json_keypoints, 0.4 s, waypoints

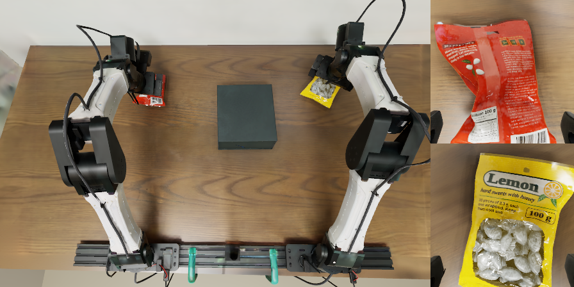R 556 -331 86, 40 -19 -90, -45 -89 -1, 89. L 525 279 84, 43 -3 -90, -7 -100 0, 89. Camera 68 35 794, 34 2 -94, 1 -100 -2
{"right": {"points": [507.8, -308.1, 193.7, 580.3, -282.2, 86.7, 531.2, -379.6, 85.4]}, "left": {"points": [473.2, 282.5, 192.6, 520.7, 225.0, 83.9, 528.3, 333.8, 84.4]}}

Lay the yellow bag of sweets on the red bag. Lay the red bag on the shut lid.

{"right": {"points": [506.6, -312.0, 157.2, 576.2, -283.7, 48.7, 527.4, -382.2, 47.4]}, "left": {"points": [476.1, 283.0, 155.9, 520.6, 224.7, 46.2, 528.4, 334.0, 46.1]}}
